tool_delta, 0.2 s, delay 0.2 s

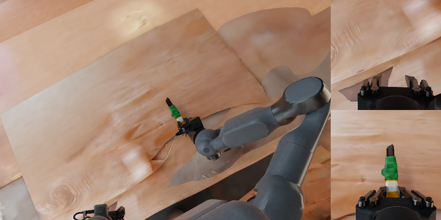R 72 1142 321, -29 82 49, 87 0 50, 26. L -214 1138 -65, -3 97 22, 99 0 11, 56. Camera 1210, 0 95 31, 100 0 0

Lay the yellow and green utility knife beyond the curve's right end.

R504572502499501501484 L500500500500500500501
